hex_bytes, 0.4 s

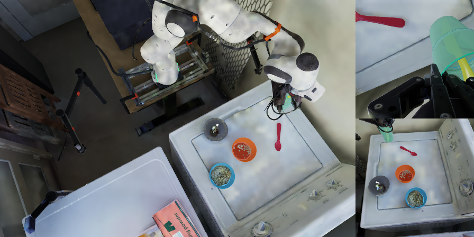R 533 990 392, 31 95 -4, 4 3 100, 5. Camera 1158, 0 95 30, 100 0 0

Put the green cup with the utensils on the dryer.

80080080D800800800FFF
